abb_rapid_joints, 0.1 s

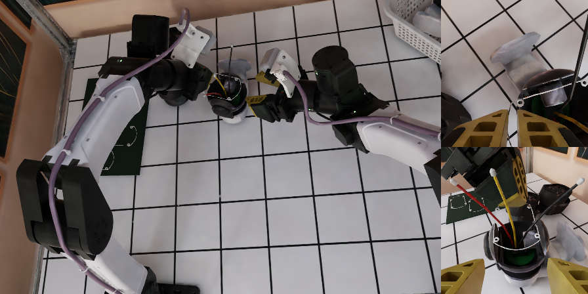R joints 35 118 73 26 -36 -8, 404 92 149, 30 92 -27, 94 -33 -6, 47. L joints -6 104 82 -36 15 20, 449 208 137, 48 -31 -82, -53 -85 2, 4. Camera -10 -20 877, 36 22 -91, 8 -98 -20
T_ROB_R: MoveAbsJ [35.2,117.5,72.9,25.7,-35.6,-7.7], vmax, fine, tool0;
T_ROB_R: g_MoveTo 47.3;
T_ROB_L: MoveAbsJ [-6.4,103.5,81.7,-35.8,14.8,19.7], vmax, fine, tool0;
T_ROB_L: g_MoveTo 3.8;

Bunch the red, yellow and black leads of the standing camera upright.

T_ROB_R: g_MoveTo 47.9;
T_ROB_L: MoveAbsJ [-6.3,104.3,79.6,-32.7,14.9,19.8], vmax, fine, tool0;
T_ROB_L: g_MoveTo 0.0;
